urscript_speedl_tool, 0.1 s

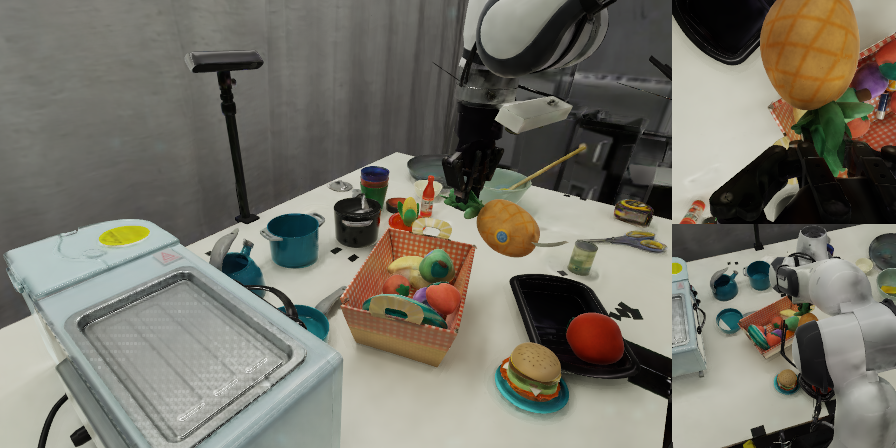R 228 293 630, 0 100 -3, -79 -2 -61, 26. Camera 502, 0 47 88, 100 -1 0

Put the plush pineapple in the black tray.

speedl(in_tool([0.110, -0.086, 0.018, -0.01, 0.01, -0.45]), a=5)
rq_move(254)
